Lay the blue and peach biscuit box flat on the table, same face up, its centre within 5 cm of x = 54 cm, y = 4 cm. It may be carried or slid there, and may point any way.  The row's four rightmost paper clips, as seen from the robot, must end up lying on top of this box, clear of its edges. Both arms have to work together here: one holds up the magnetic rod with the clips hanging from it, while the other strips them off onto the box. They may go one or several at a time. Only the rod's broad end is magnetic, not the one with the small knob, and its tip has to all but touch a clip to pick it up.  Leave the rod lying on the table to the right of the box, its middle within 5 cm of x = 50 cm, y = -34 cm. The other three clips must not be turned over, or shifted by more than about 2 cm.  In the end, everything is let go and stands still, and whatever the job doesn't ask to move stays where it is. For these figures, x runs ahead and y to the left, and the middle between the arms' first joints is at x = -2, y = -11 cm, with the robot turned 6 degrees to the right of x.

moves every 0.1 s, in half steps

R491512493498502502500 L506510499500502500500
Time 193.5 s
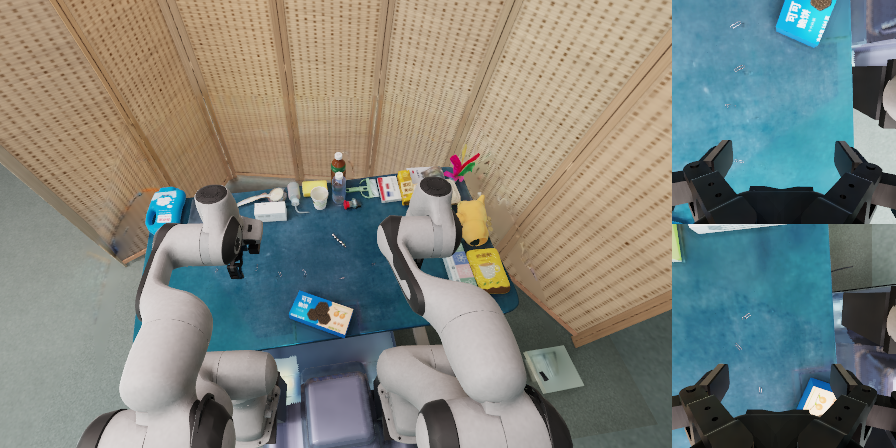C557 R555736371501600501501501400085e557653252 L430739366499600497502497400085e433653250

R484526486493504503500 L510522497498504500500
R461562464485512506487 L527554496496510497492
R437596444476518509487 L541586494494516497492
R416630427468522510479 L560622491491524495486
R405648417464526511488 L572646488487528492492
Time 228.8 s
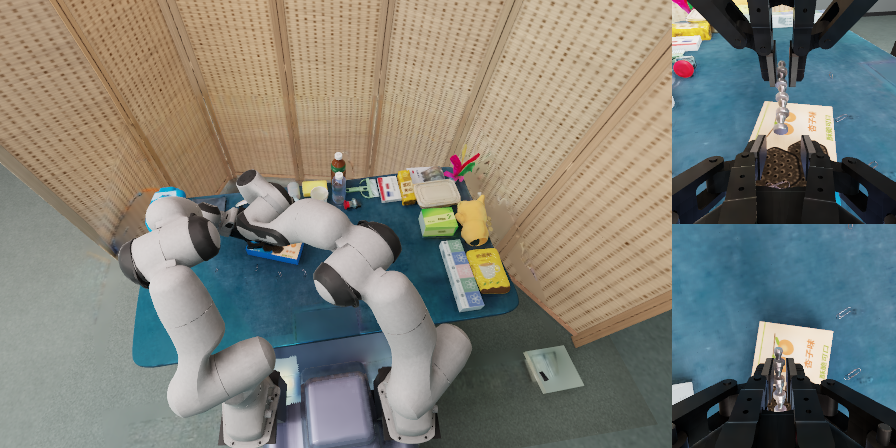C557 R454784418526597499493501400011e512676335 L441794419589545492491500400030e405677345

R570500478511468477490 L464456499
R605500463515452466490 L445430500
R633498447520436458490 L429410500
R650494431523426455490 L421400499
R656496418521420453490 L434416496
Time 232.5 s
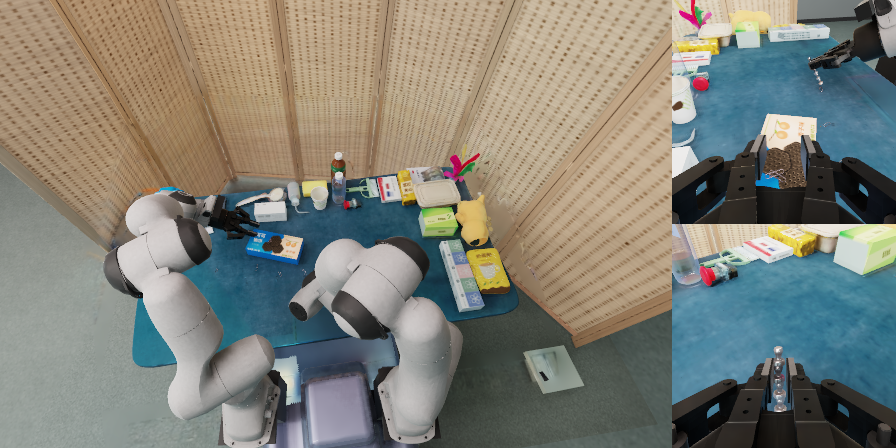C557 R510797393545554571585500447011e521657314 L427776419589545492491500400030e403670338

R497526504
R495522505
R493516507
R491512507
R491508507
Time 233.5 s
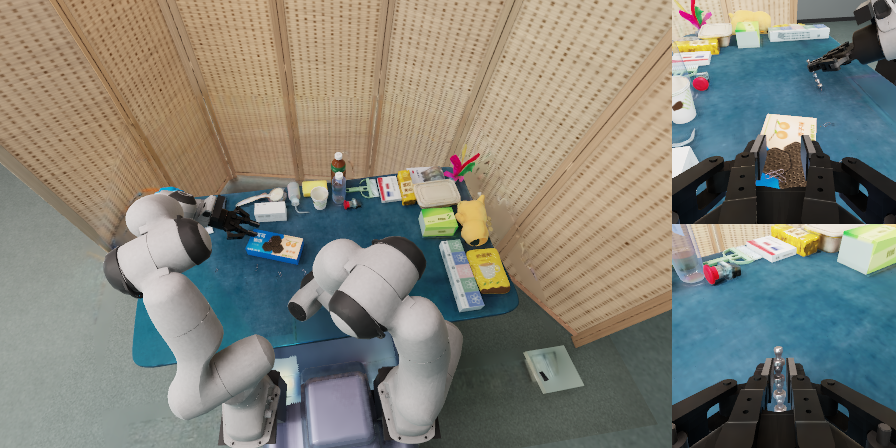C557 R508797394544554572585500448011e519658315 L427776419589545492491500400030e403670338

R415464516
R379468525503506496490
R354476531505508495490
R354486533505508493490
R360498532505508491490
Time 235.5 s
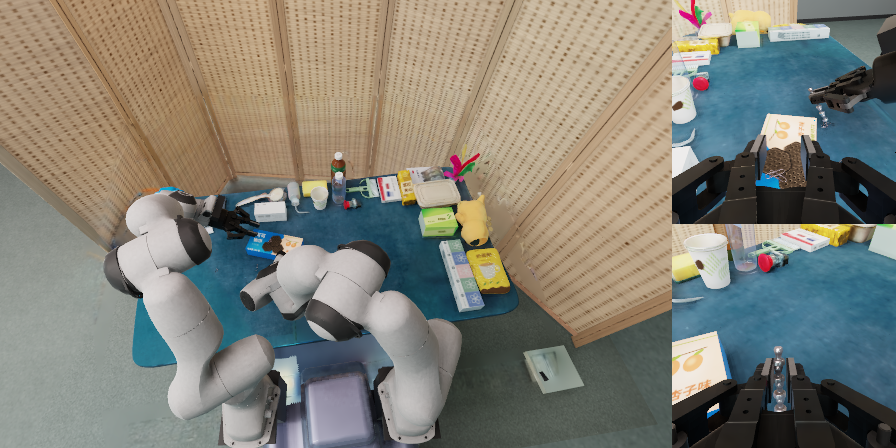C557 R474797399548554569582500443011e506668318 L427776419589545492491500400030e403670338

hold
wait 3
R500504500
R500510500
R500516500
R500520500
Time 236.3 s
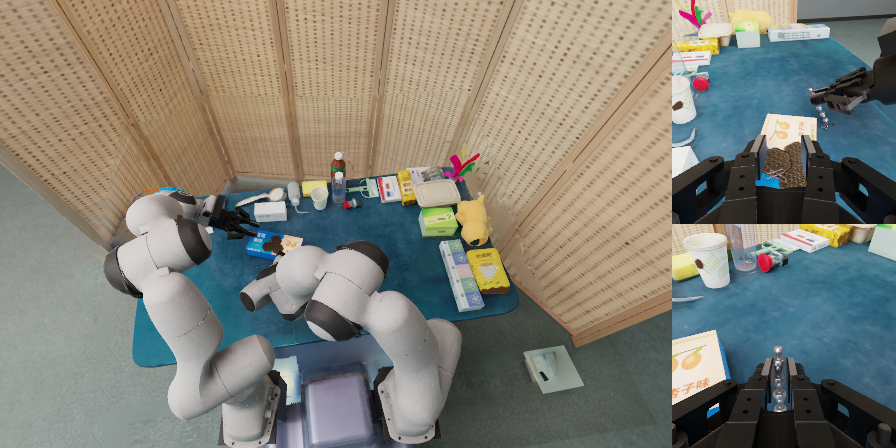C557 R474798399548554569582499443011e506669318 L427776419589545492491500400030e403670338

R500516502
R498510502
R498508502
R498506500
R498492500
R498478500
R497448506499508508490
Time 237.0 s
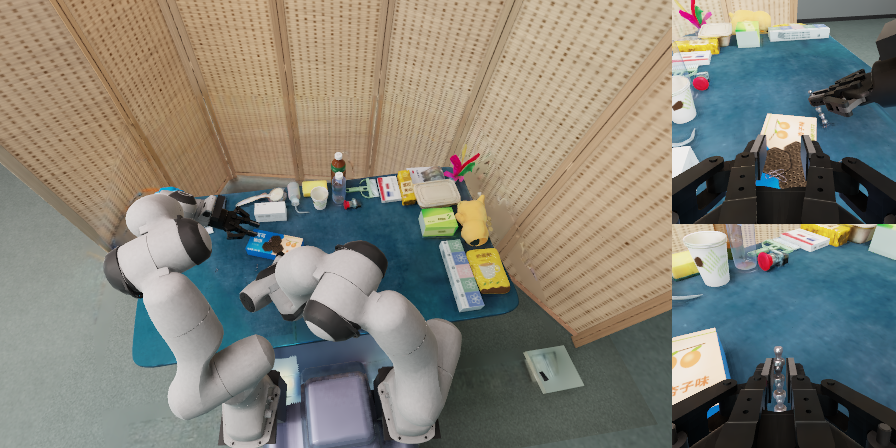C557 R474798399549554569582499443011e505669318 L427776419589545492491500400030e403670338

R498418512496514512490
R495404521494518515490
R494400529491520517490
R502426531489526521490
R508452525489530523490
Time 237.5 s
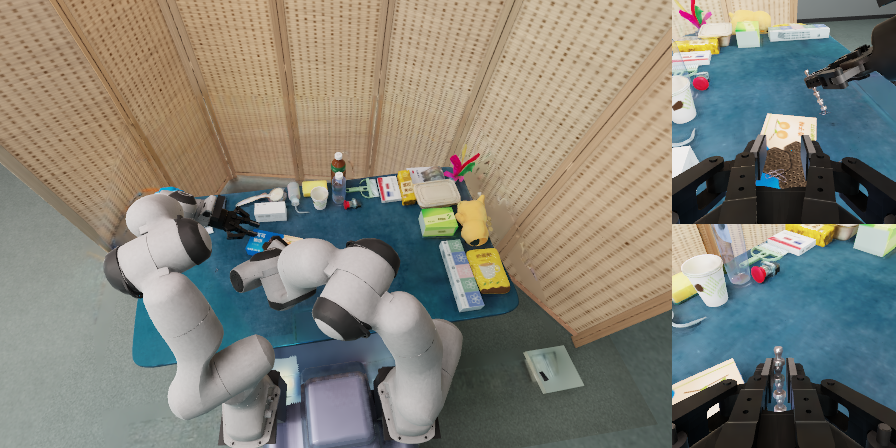C557 R471785403552561560573505432011e511665317 L427776419589545492491500400030e403670338

R510480528483542532490
R506496531480552540490
R496504538477562547490
R487510549476566553490
R478520553478568555490 L508506497
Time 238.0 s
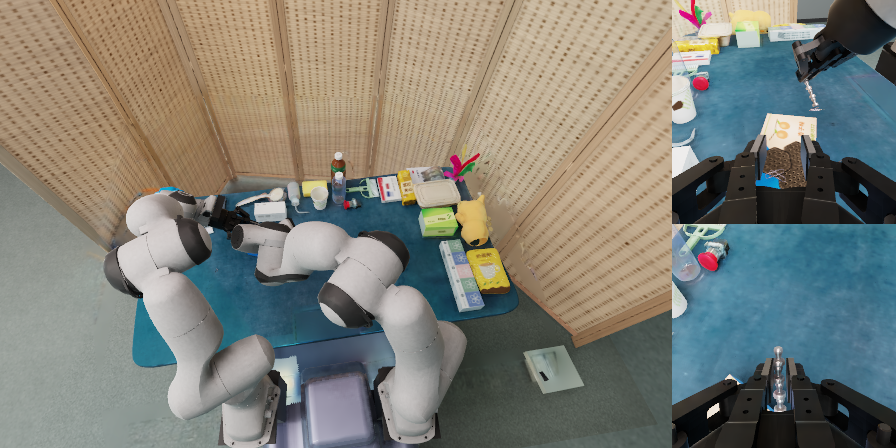C557 R472784406551580530540509409011e514665323 L427776419589545492491500400030e403670339

R472526554478570555490 L517514496
R466530550480568554490 L535532497
R461530545480566552490 L551544497
R454526540486550540490 L563554497
R450522535492538529490 L569558500
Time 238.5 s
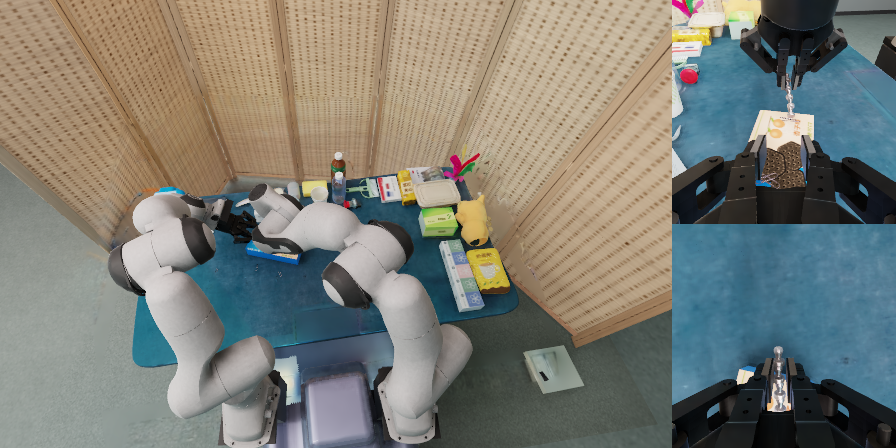C557 R468789412531595500499500400011e517670333 L433782417587547490490497401030e405670340

R445518530497522518490 L560550507505498495500
R442516522503512510490 L549544509505498493500
R457510518503508507490 L530528515507496493500
R475504517504506503490 L516516516507496491500
R491498519504506503490 L508508517507496491500
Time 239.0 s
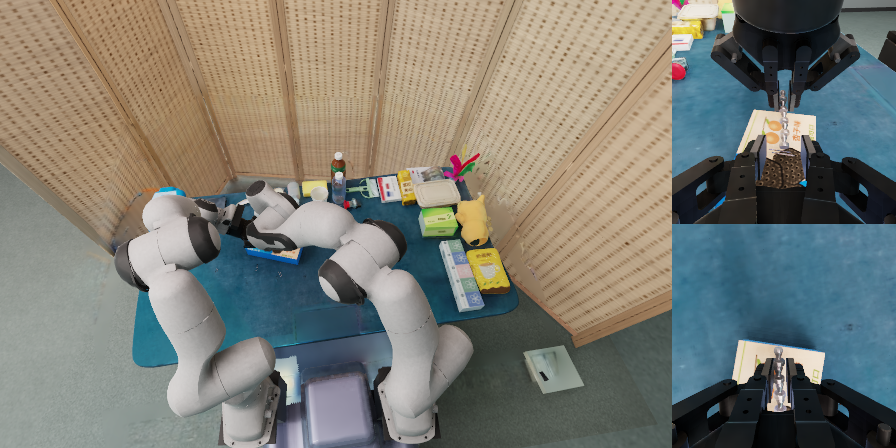C557 R460792413525597497494498400011e515674336 L440788415587548489489496401030e407671342

R499492518504506501490 L506506517507496491500
R502490516504506501490 L506506517507496491500
R502490516504506501490 L506504517507496491500
R504492513 L504506515505496493500
R504494511 L503506510503498494500
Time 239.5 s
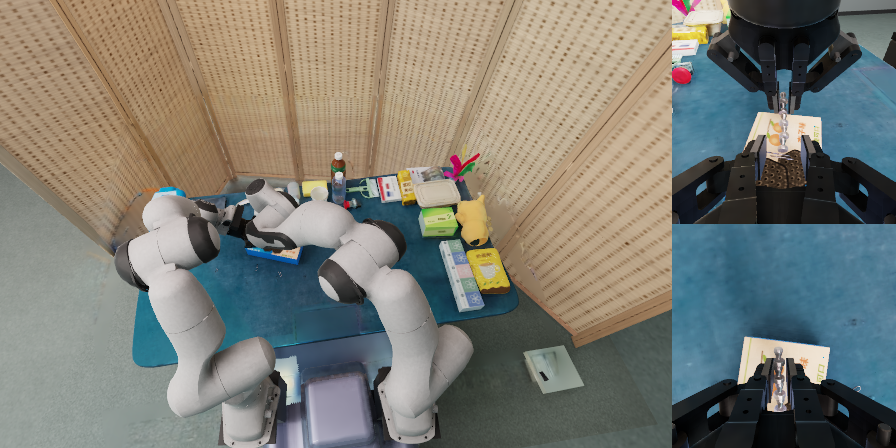C557 R459791415525597498492500400011e515675337 L440788417588546491491499400030e407672342

R505498507 L501502508
R506500503 L501500508
L501498508
L501496504
hold
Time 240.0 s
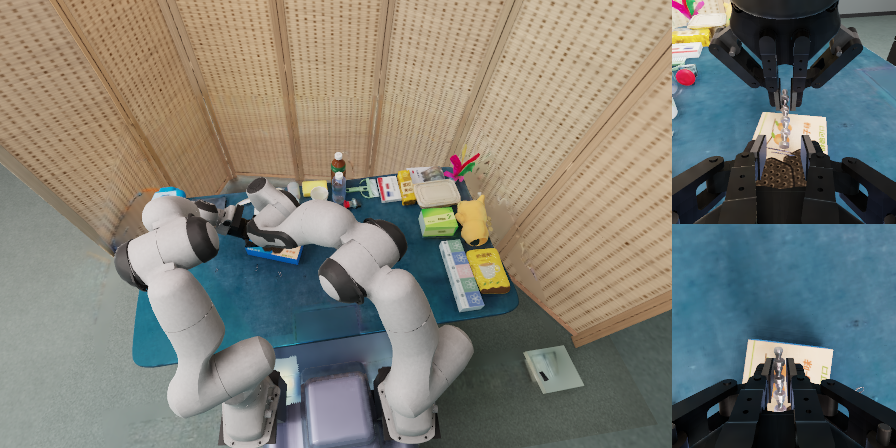C557 R460791415525597497491500400011e515675337 L440789418589545492491500400030e406673343

hold
hold
hold
hold
hold
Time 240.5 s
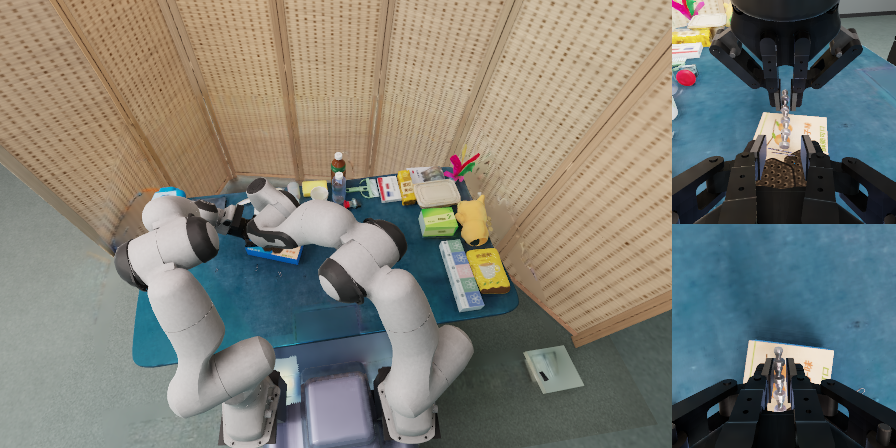C557 R460791415525597498491500400011e515675337 L440789418589545492491500400030e406673343

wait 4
L513506496
L525514498
L543524496
L557534496
L557536498500498502493
L551534497502498502493
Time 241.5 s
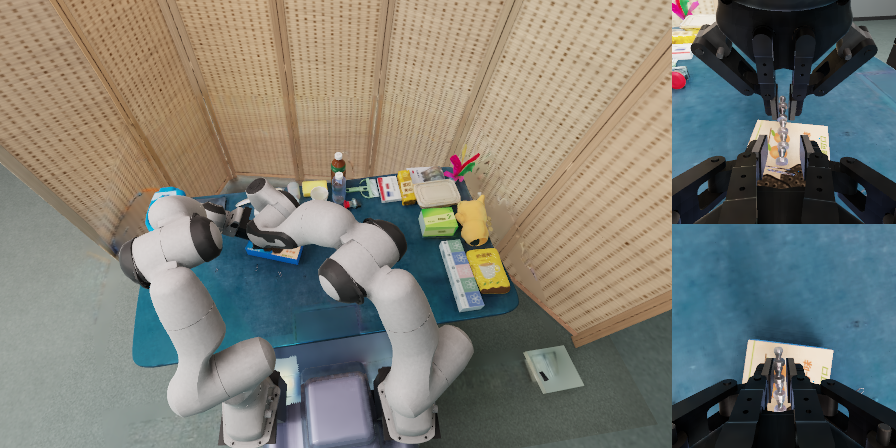C557 R460791415525597498491500400011e515675337 L448792417589544490490499401026e407674344

L533526499501498504486
L518518501503498505491
L506512503504498503493
L501508504504498503500
L501508504504496503500
L501508504504496503500
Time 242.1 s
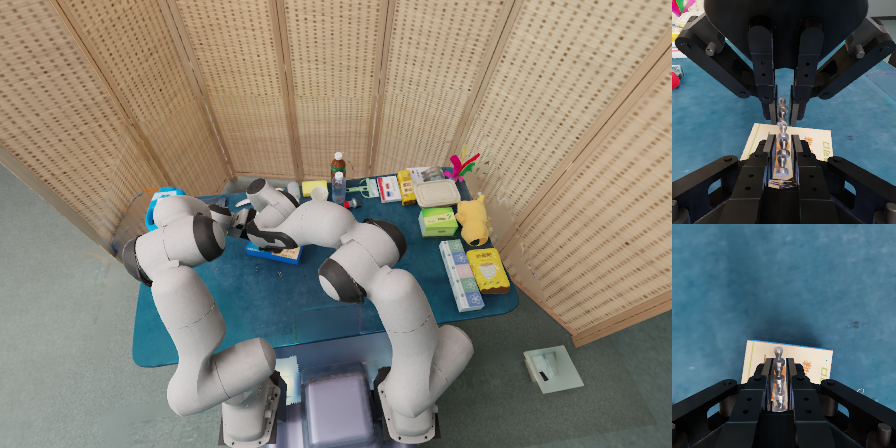C557 R460791415525597498491500400011e515675337 L451794416589544490490498401014e408675345

R504488501 L501508504504498503500
R510480499 L502506502
R518468499 L502504502
R525458498
R531454494
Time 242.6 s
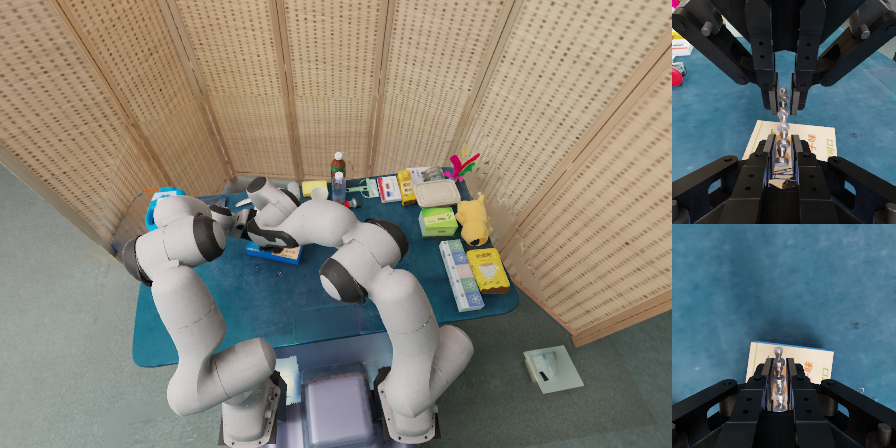C557 R461789416525597498491501400011e516674336 L451794417589545491491499400014e408675345

R533454493
R527464492
R522476491
R515486492
R513492492
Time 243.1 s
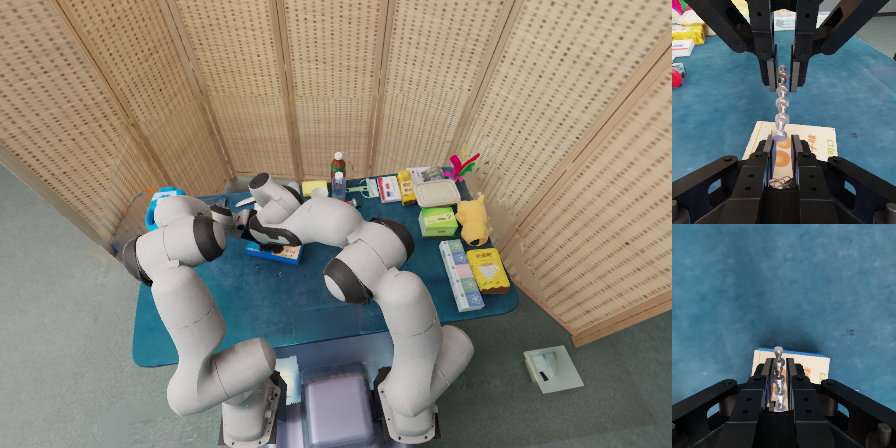C557 R463785416525597499490501401011e518670335 L451795417589545492491499400014e408675345

R511494494 L498500498500500500516
R511494496 L498500498500500500516
R511492496 L498500500500500500513
R508492497
R504494499
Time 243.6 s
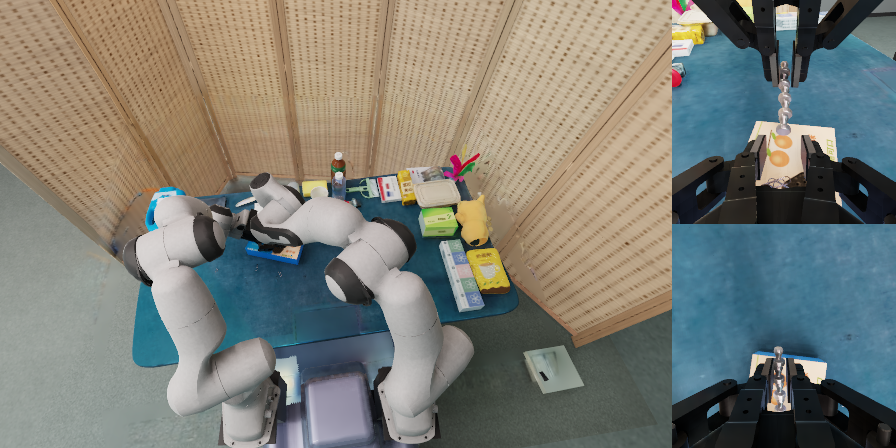C557 R464784415525597498491500400011e519670334 L451795417589545491491499400030e408675345

hold
hold
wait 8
R514504502500500502490 L488490500
R530508504499500504490 L477484503
R576516507501500508490 L455468505500500500512
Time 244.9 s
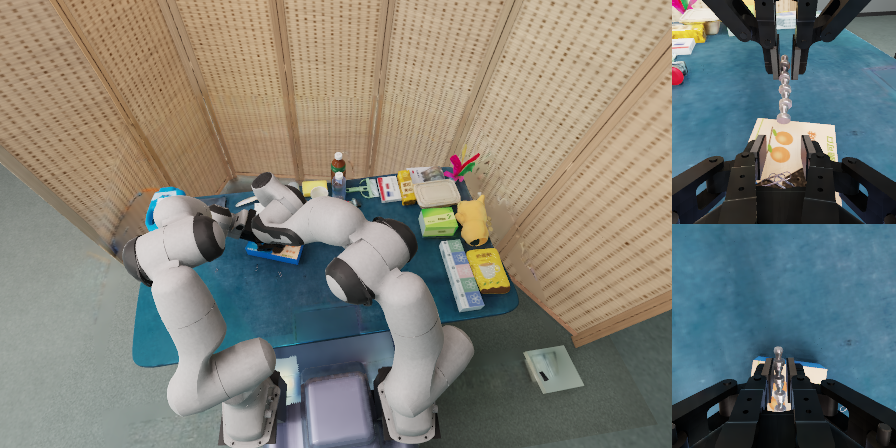C557 R467784415526597498491500400011e520669334 L450794417589545492492500400031e408675345

R614520511502500514490 L437454505500500500512
R652528510501500518490 L423442503500502500517
R677530508501500522490 L415438500498504500508
R684536503503500523490 L415438498496504499515
R680540498503500523490 L417442498494504501508
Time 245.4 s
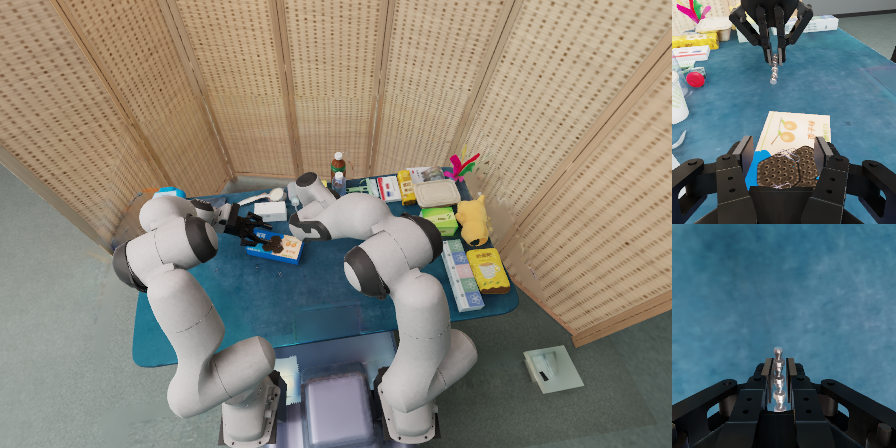C557 R496792420517598497491499400011e531664335 L436786420589545495493503400055e405673342

R672546497505500523490 L419444498494504501514
R666548496505500523490 L421446499492504501508
R660548499505498523490 L434452498492504501510
R655546503505498521490 L446460498492504501500
R623540504506498517490 L466474495492504501500
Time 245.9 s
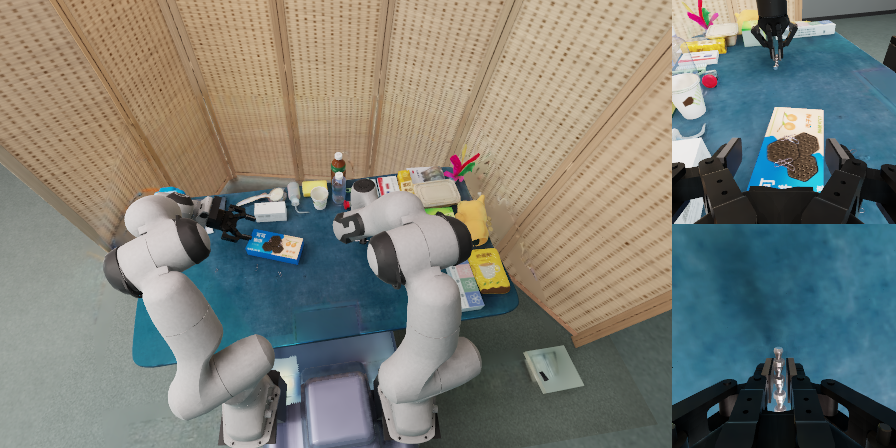C557 R530802421505600498491498400011e544661337 L423777421589545495493504400070e402672339

R590536505506500515490 L483486491490504501500
R542538504504500511490 L496492489490504501500
R505542505505498507490 L497496490490504501500
R485546506503498505490 L497496490492504503500
R479548505503498505490 L497498490492504503500
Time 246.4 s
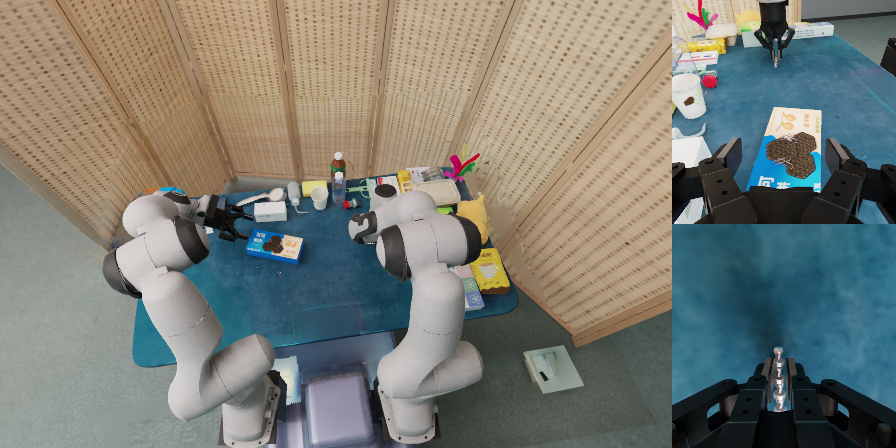C557 R541807421502600498491498400011e549663340 L422776421589545494492502400070e401672339

R483538508 L497496493494504501500
R488526510 L499496496
R490514513
R490508515505500505490
R490506515505500505490
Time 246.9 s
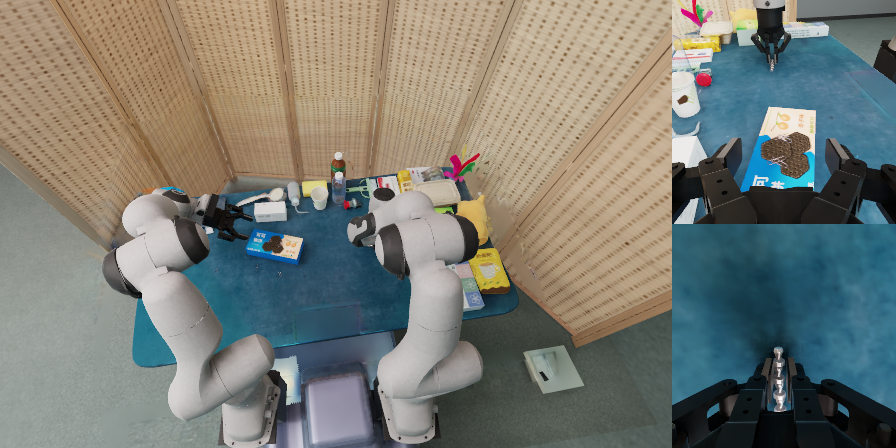C557 R540810421501600499492499400011e548664342 L421776420589545492491500400070e401672339

R492508511
R497508508
R499506504
R499504504
hold
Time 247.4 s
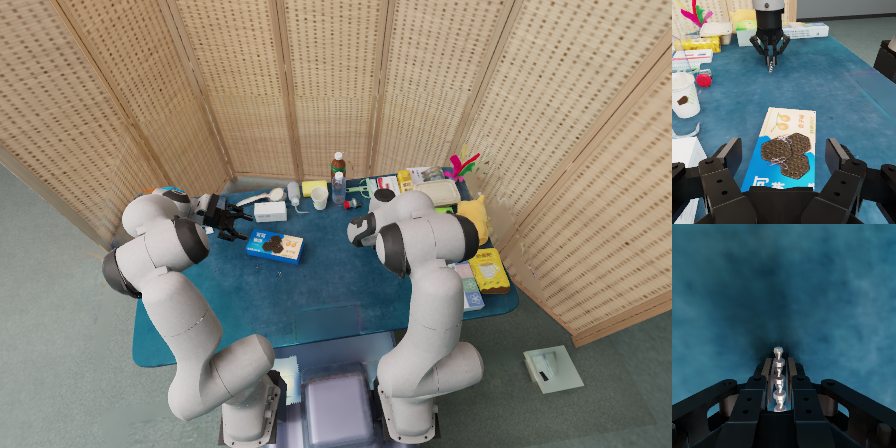C557 R539811422500600500492500400011e549665343 L421776420589545492491500400070e401672339

hold
hold
hold
R500500498500500498523
R500500498500500498523
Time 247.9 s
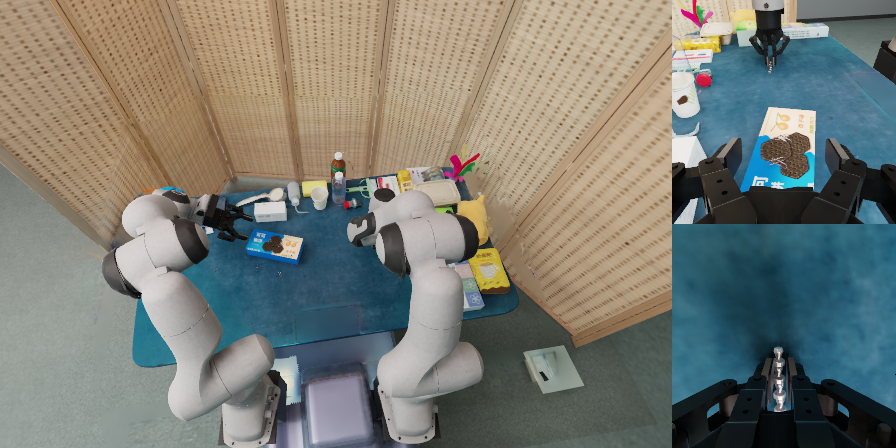C557 R539811422499600500492500400016e549665343 L421776420589545492491500400070e401672339

R500500498500500498522
R500500498500500498513
R500486498
R500474498
R500448498500500498506
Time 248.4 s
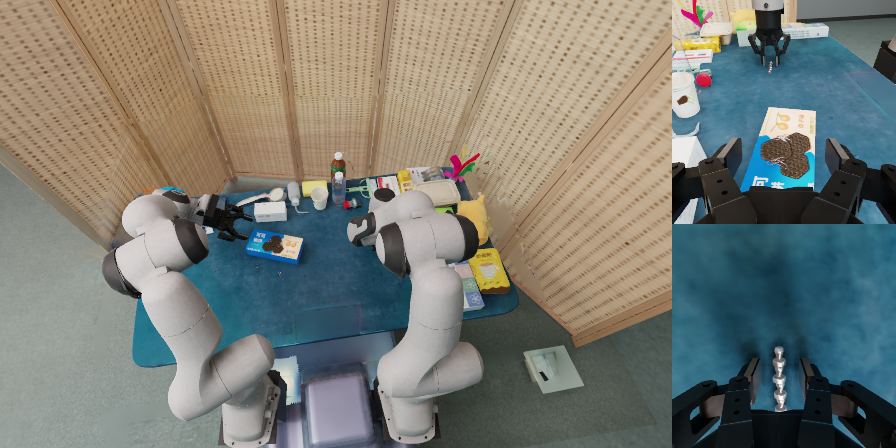C557 R539811422499600501492501400034e549665342 L421776420589545492491500400070e401672339

R500424498498500498506
R501392492498500498519
R502368488496500497515
R504376484496500497518
R505396481496500497508
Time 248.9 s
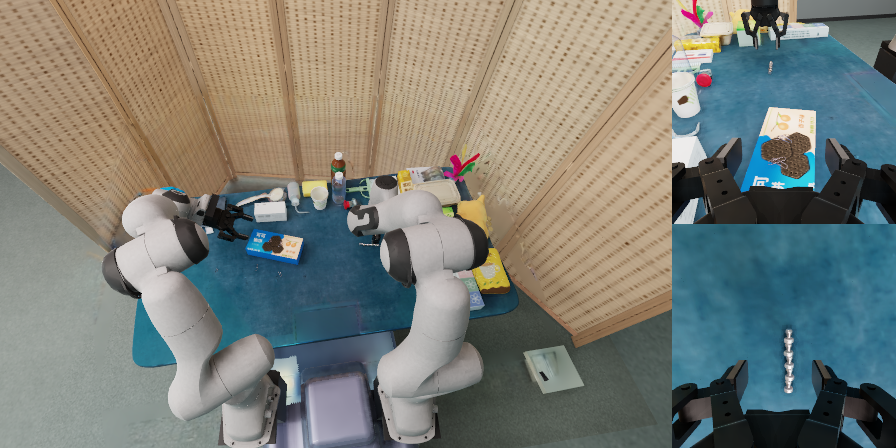C557 R538795425499600502492502400057e550659335 L421776420589545492491500400070e401672339

R507434479496500497505
R508466475
R508486475494502497500
R508494473494502497500
R508492475494502497500
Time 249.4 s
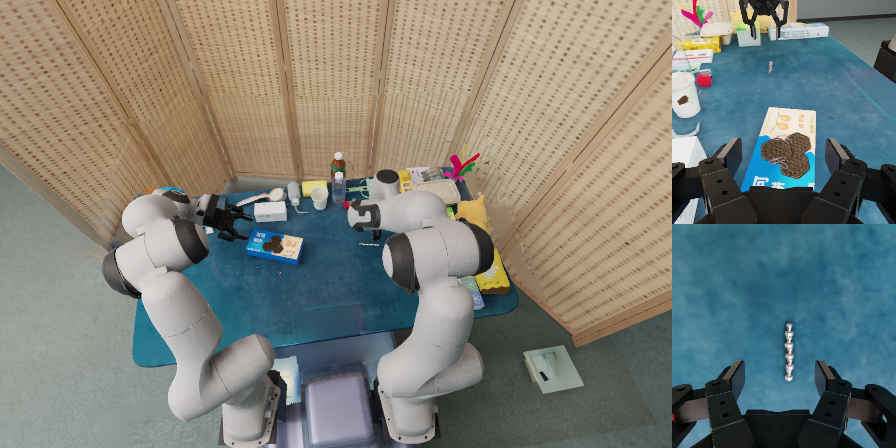C557 R538790424499600502492501400060e551656331 L421776420589545492491500400070e401672339

R507492477
R507490481
R506488485
R503490490
R501492494
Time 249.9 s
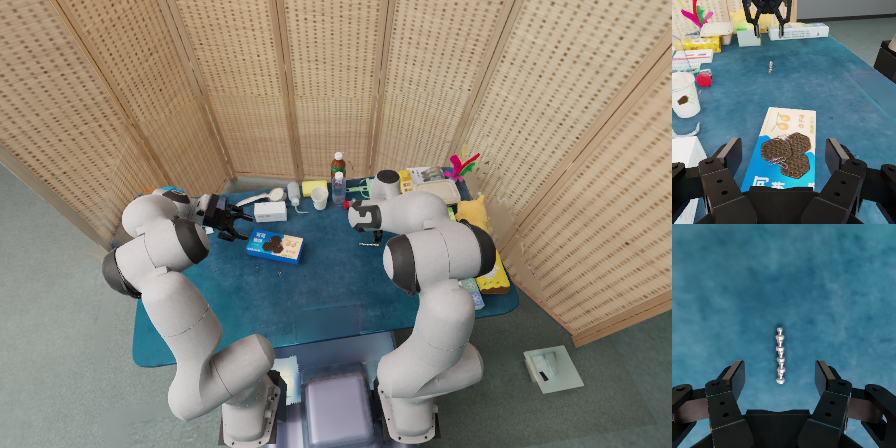C557 R539789422499600500491499400060e551655329 L421776420589545492491500400070e401672339

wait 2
R500504502
R502504502
R501504504
R499504504
R499504504
R499504504
R499504504
R499504504
R499504504
R499504504
R499504504
R499502504
R499502504
